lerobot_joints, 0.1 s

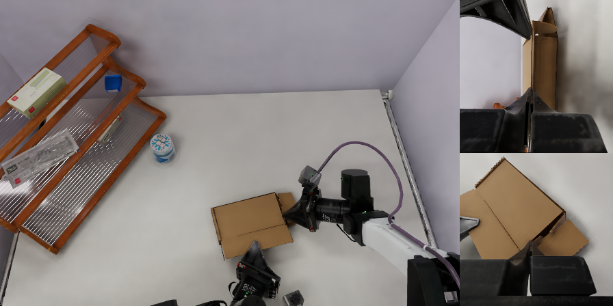R joints 3 97 42 2 -57 -28, 318 -156 59, 29 86 -42, 85 -44 -30, 0. L joints -76 117 41 58 -42 67, 236 -73 63, 82 -52 -23, -30 -4 -95, 2. Camera 58 13 918, 46 -3 -89, -4 -100 1
{"right_j1.pos": 2.6, "right_j2.pos": 96.6, "right_j3.pos": 41.8, "right_j4.pos": 1.9, "right_j5.pos": -57.4, "right_j6.pos": -28.4, "right_grip.pos": 0, "left_j1.pos": -75.6, "left_j2.pos": 117.4, "left_j3.pos": 41.2, "left_j4.pos": 58.3, "left_j5.pos": -41.8, "left_j6.pos": 67.2, "left_grip.pos": 2}

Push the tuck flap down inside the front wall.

{"right_j1.pos": 2.0, "right_j2.pos": 96.5, "right_j3.pos": 42.5, "right_j4.pos": 6.3, "right_j5.pos": -58.7, "right_j6.pos": -29.2, "right_grip.pos": 0, "left_j1.pos": -75.6, "left_j2.pos": 117.4, "left_j3.pos": 41.2, "left_j4.pos": 58.3, "left_j5.pos": -41.8, "left_j6.pos": 67.2, "left_grip.pos": 0}
